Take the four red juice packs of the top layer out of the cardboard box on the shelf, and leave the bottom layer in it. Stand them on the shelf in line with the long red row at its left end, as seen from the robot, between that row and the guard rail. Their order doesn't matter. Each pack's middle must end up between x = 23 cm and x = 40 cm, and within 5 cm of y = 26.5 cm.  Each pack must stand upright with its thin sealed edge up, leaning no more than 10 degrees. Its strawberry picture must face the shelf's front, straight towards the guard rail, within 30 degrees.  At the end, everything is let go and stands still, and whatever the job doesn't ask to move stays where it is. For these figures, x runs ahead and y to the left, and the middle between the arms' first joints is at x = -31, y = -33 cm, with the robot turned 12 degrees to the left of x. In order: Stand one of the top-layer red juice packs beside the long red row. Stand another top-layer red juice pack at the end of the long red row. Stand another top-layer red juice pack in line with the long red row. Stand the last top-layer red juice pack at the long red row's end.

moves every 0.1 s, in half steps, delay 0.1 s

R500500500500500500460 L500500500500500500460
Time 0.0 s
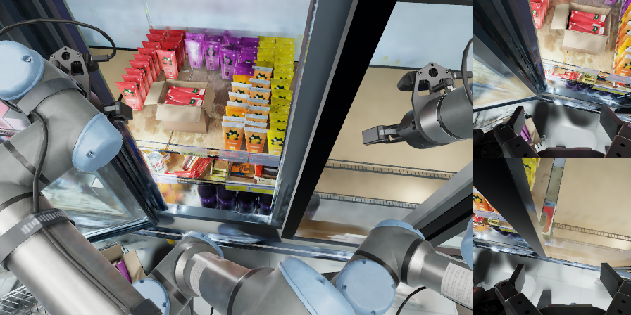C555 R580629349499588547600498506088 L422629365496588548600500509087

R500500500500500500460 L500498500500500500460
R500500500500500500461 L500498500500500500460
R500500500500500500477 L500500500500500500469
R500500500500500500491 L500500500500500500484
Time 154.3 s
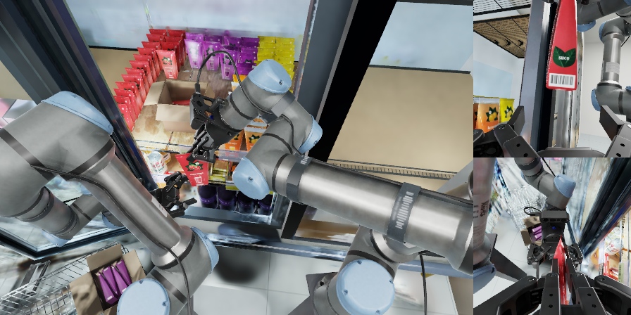C555 R466655358437577493490500599011 L467693357591462516514491401087

R385442636504532512490
R357436670504540516490
R343440696503546520490
R336448709503550524490
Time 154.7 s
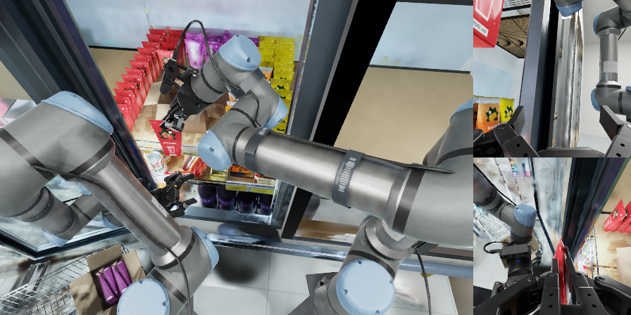C555 R445646382431572508510498600011 L467693357591462516514491401087

R343460713501550526490
R355474703502546528490
R377488684499542526490
R402500654499536524490
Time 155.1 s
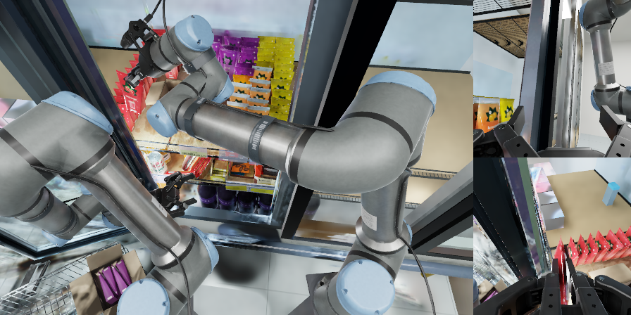C555 R414639423426559533542502591011 L467693357591462516514491401087

R431502618499528520490
R459504574498518514490
R482502533499508508490
R495498509
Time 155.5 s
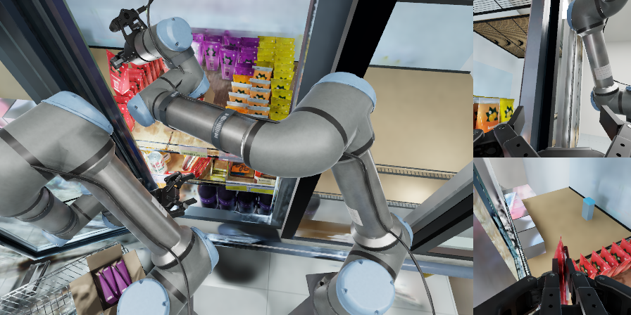C555 R405640439425552542553508585011 L467693357591462516514491401087

hold
hold
hold
R494502503499498496490
R472510504501492490490
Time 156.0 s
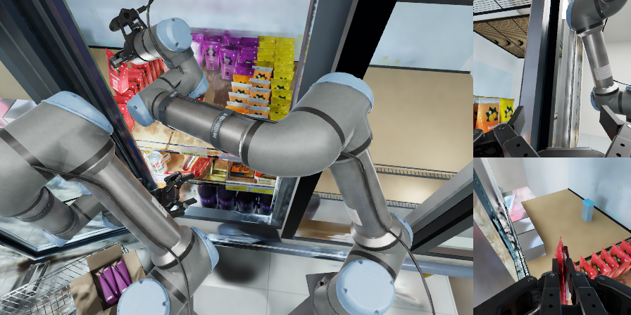C555 R405640439425551542553508585011 L467693357591462516514491401087

R444520507500482484490
R422532504499472478490
R413538497499466474490
R416542489498464472490
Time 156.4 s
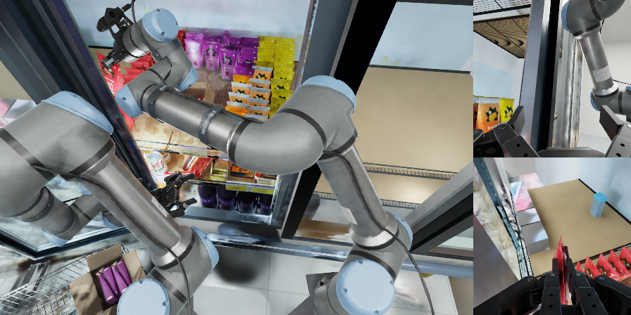C555 R393645441427561531541502591011 L467693357591462516514491401087

R423544482497464474490
R439540480495466478490
R455532480496472484490
R474522483497482490490
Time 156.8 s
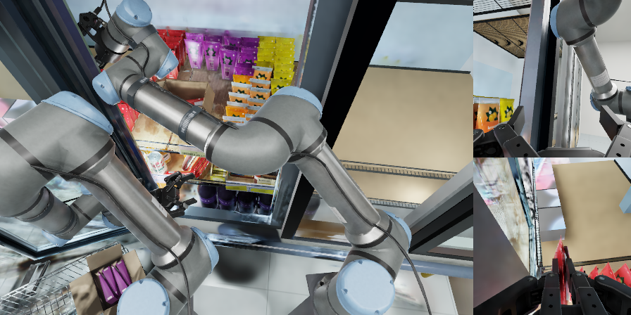C555 R382652438432572515521500598011 L467693357591462516514491401087

R487510490499492496490
R495502495
hold
hold
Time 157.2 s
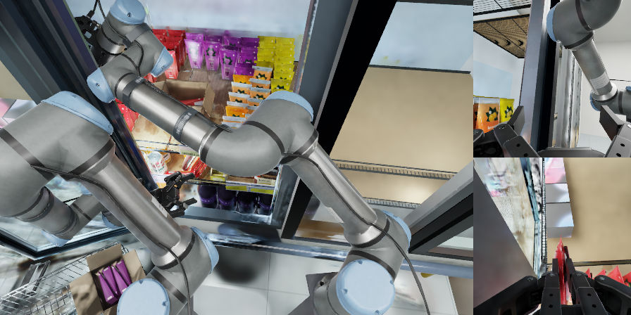C555 R380654437433573512517500598011 L467693357591462516514491401087

R500494498
R500494498
R500496498
hold
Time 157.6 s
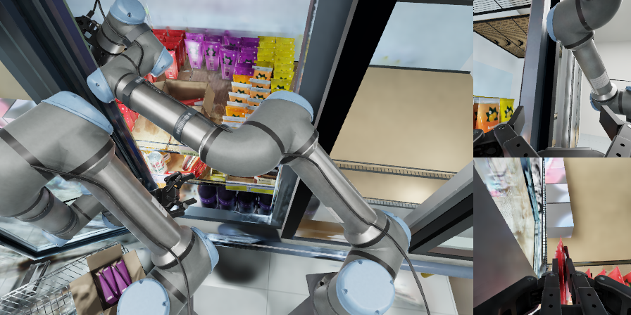C555 R380653436433573512517500598011 L467693357591462516514491401087

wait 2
R498526502498498500490
R493590507498496500490
R489672511496492501490
R497728510496492499490
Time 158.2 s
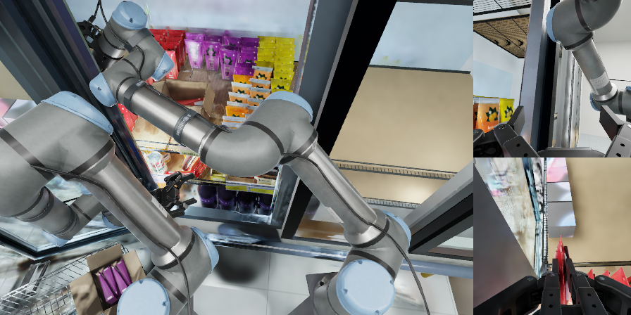C555 R379666437432573510515500599011 L467693357591462516514491401087

R508722503496492499490
R514662498496494499490
R510582499
R504526501
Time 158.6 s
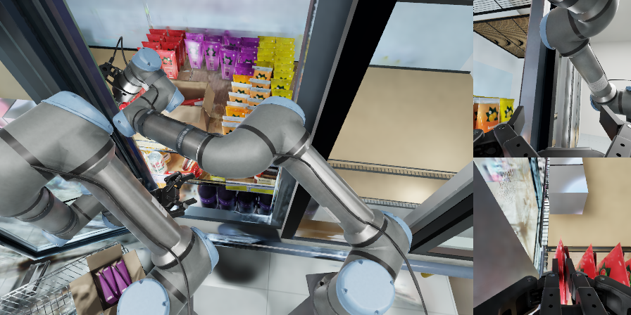C555 R380696437432573505511503599011 L467693357591462516514491401087

R502508502
R502506502
R502506502
R502506502
R500506502
R500504500
hold
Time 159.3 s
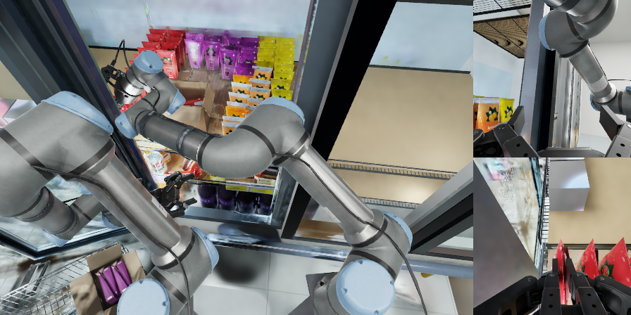C555 R380697437432573505511503599011 L467693357591462516514491401087

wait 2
R500500502
hold
R501502504
R501504504502500502490
R501506504
R501508504
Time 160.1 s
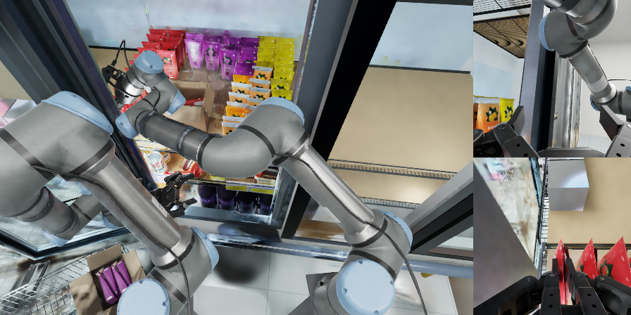C555 R380697437432573505511503599011 L467693357591462516514491401087

R501504504
R500506502
R500506502
R500508500
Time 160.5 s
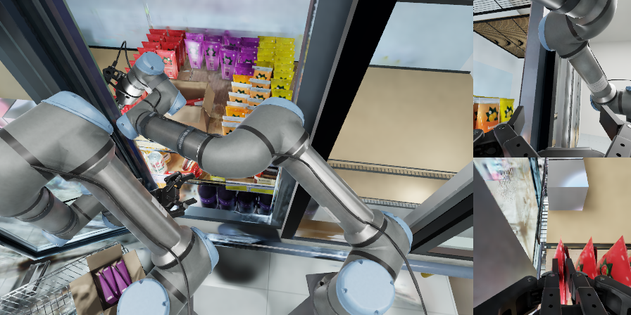C555 R380698438432573506511502599011 L467693357591462516514491401087

R500510500
R500510500
R498508500
R500510500
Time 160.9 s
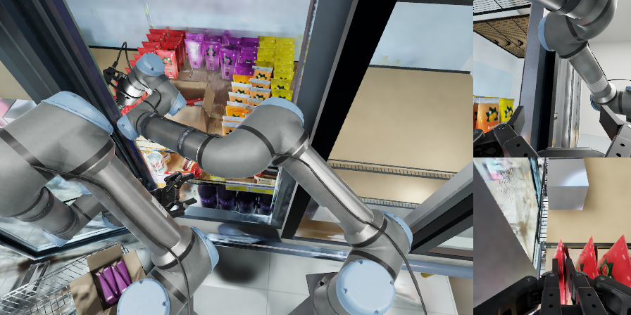C555 R380699438432573506511502599011 L467693357591462516514491401087

R500510500
R500506500
R500506500
R500508500
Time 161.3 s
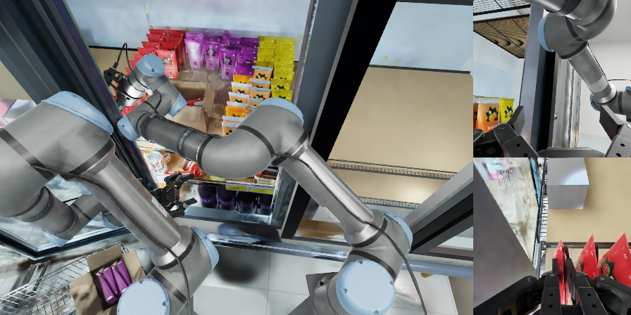C555 R380700438432573506511502599011 L467693357591462516514491401087

R500510500
R500510500
R500512500
R500512500
R500500500
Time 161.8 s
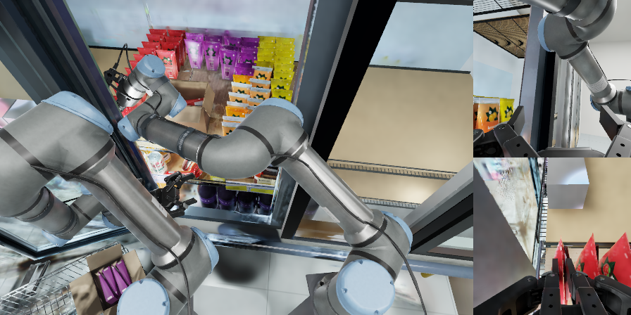C555 R380700438431573506511502599011 L467693357591462516514491401087

hold
R500498500
hold
R500498500500500500516
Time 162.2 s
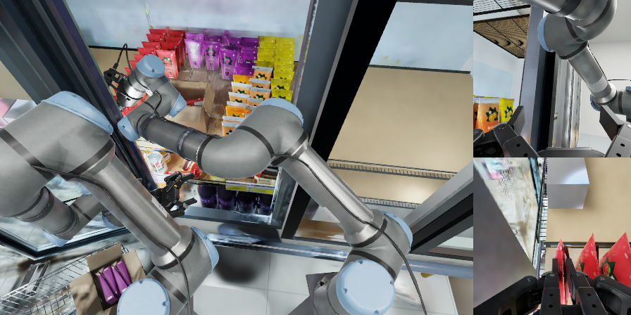C555 R380700438432573506511502599011 L467693357591462516514491401087

R500498500500500502516
R500498500500500502516
R500498500500500500507
R508460499
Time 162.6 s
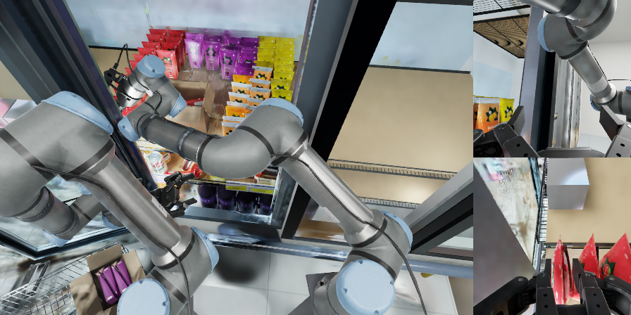C555 R380700438431573506511502599027 L467693357591462516514491401087

R516420498
R521398509502506502522
R523412521504514499522
R522426531504518499521
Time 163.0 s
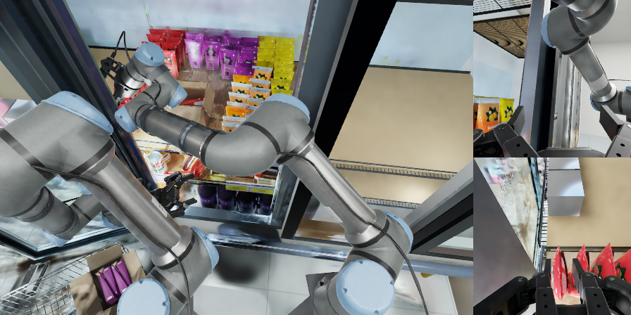C555 R383686439432573509514501599039 L467693357591462516514491401087

R524426529504518499509
R513450519502510502500
R507474509502506502500
hold
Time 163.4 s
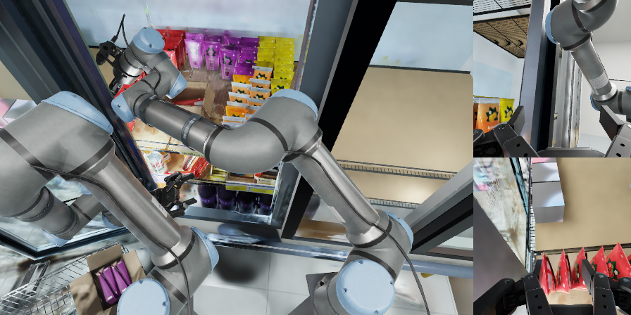C555 R386676443433573515522499598049 L467693357591462516514491401087

hold
hold
hold
R510494499499504496500
R537478493499516490500
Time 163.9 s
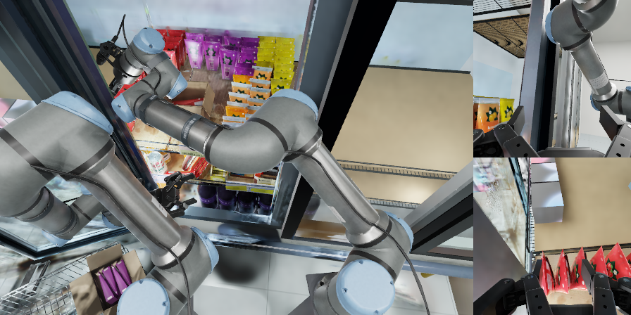C555 R386677443433572516522499597049 L467693357591462516514491401087

R581458485500534482500
R626440473501548476500
R663430466504558473500
R684428459506560473500
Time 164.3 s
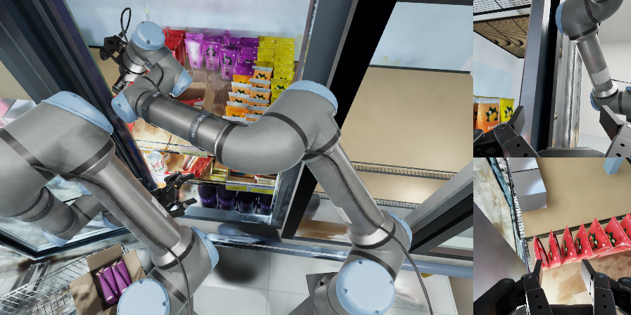C555 R406667440450581532547494588049 L467693357591462516514491401087

R684438457509556477500
R660448461510544483500
R609468471509528489500
R550486485505512495500
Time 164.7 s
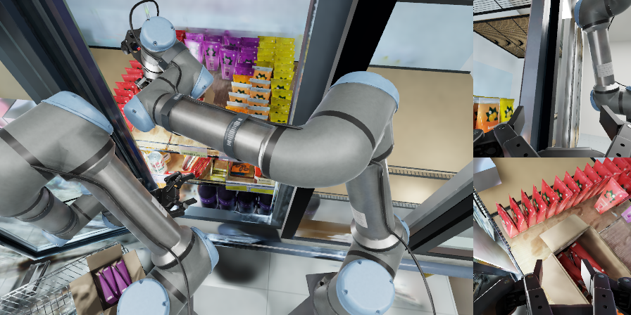C555 R436657433472583548569483570049 L467693357591462516514491401087

R512498496
hold
hold
hold
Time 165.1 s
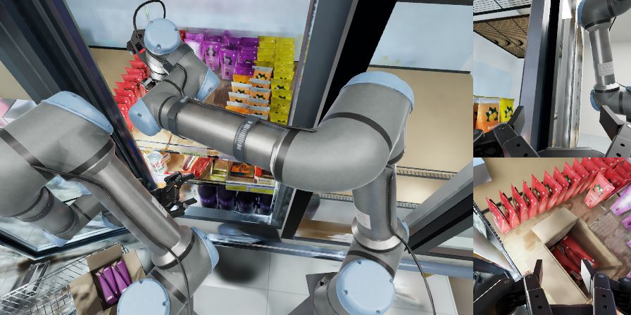C555 R437657432473583549570482569049 L467693357591462516514491401087

R507494495498502502500
R534474479493508511500
R569448457487518522500
R608424433480526533500
R632414412477532539500
R649414393472534544500
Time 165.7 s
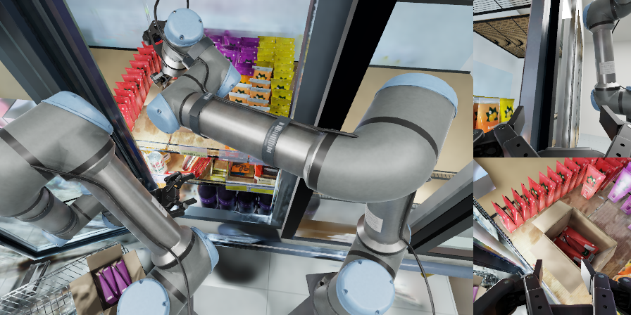C555 R450648424467583545579498562049 L467693357591462516514491401087

R656424380470536546500
R651438373468534545500
R639456375471532540500
R616472388473526536500
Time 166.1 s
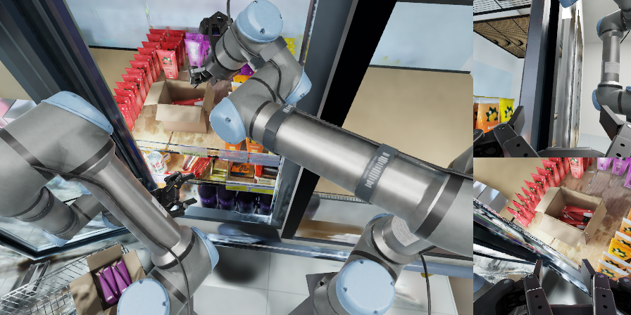C555 R480634399451579538586535538049 L467693357591462516514491401087

R591486411479520527500
R555494444486512518500
R525498474495506507500
R505500493
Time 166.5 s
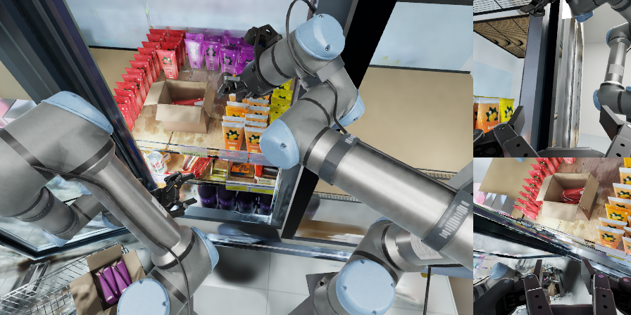C555 R493632387445576535583549526049 L467693357591462516514491401087

hold
hold
hold
hold
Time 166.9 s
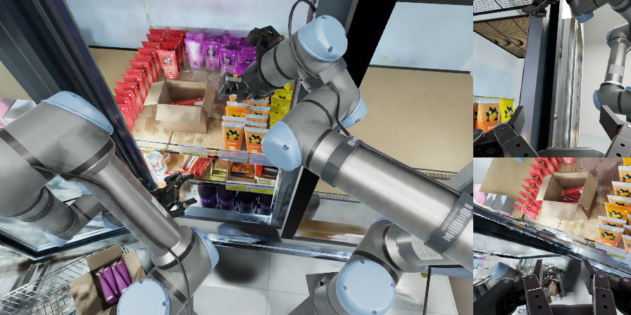C555 R493632387445576535583549526049 L467693357591462516514491401087

hold
hold
hold
hold
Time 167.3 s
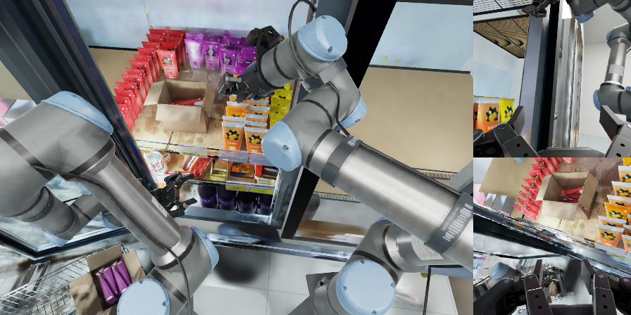C555 R493632387445576535584549526049 L467693357591462516514491401087

hold
hold
hold
hold
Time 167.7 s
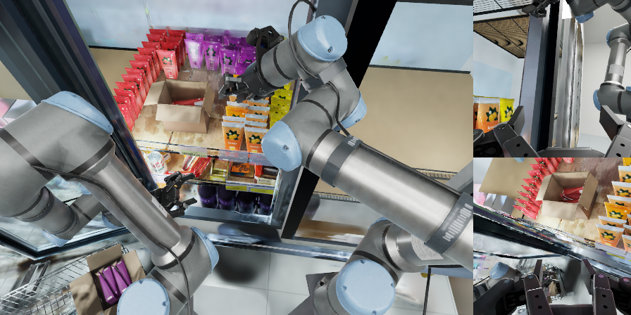C555 R493632387445576535584549526049 L467693357591462516514491401087

hold
hold
